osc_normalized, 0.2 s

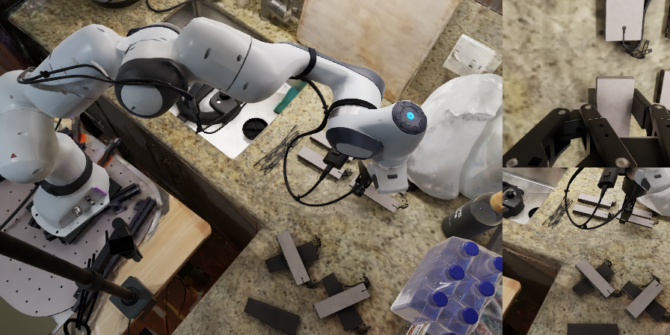R 632 412 191, -1 0 -100, 0 100 0, 34. Camera 627 -63 1157, -24 33 -91, 81 59 0

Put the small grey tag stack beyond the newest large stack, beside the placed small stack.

[0.000, -0.005, -0.061, 0.001, 0.000, -0.005, 0.99]
